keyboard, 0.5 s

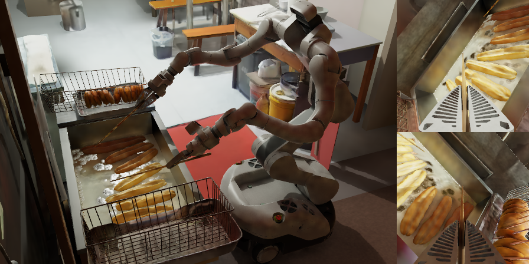R -308 1087 1818, -69 65 -32, -71 -53 47, 12. L -119 1100 1357, -78 62 -11, 35 57 74, 12. Base. Camera 1173, 0 56 83, 100 0 0

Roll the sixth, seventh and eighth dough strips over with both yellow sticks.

R> d37 r20 w26 i17 q18 l8 x12 L> d33 r15 w95 k8 e17 l15 x12
